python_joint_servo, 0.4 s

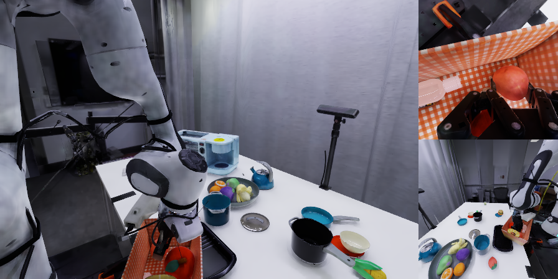R joints 5 8 4 -162 60 153 -5, 289 84 73, -14 39 -91, 71 68 18, 46. Camera 121 -423 552, 55 79 -27, 82 -57 -3
arm.servo_j([0.080, 0.133, 0.064, -2.828, 1.041, 2.669, -0.083])
arm.gripper.move(0.046)

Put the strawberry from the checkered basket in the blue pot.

arm.servo_j([-0.082, -0.318, -0.039, -2.881, 0.533, 2.321, 0.265])
arm.gripper.move(0.005)
